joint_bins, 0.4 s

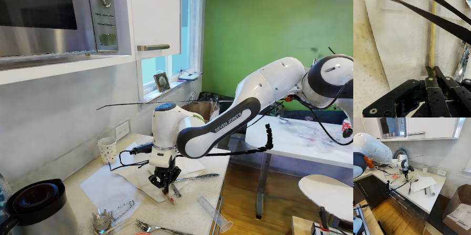R joints -53 37 59 -108 -40 125 -124, 634 -9 18, 5 -3 -100, -54 -84 0, 6. Camera 331 530 556, 40 -84 -36, -91 -42 0

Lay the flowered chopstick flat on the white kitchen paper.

128 128 128 128 128 128 128 0
